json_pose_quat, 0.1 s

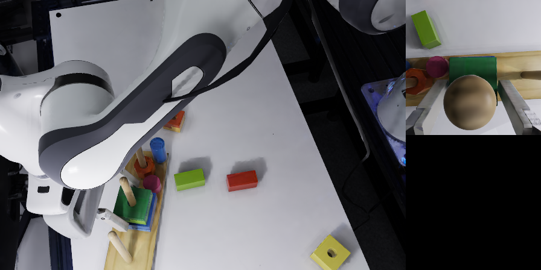R 648 76 68, -36 15 -92, 39 92 0, 69. Camera 575 371 815, -12 -47 -87, -97 24 0
{"arm": {"position": [0.648, 0.076, 0.068], "rotation": [0.193, -0.194, -0.961, -0.037], "gripper": 0.069}}

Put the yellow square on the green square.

{"arm": {"position": [0.648, 0.074, 0.078], "rotation": [0.194, -0.194, -0.961, -0.037], "gripper": 0.070}}
